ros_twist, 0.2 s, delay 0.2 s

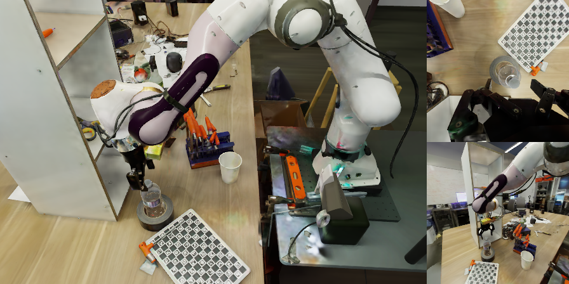R 611 160 210, -18 -1 -98, 0 100 -1, 81. Camera 356 726 943, 7 -71 -70, -100 -9 0

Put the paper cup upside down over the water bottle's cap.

twist: {linear: {x: -0.214, y: 0.001, z: -0.111}, angular: {x: -0.41, y: 0.42, z: 0.81}}
gripper: {position: 0.082}
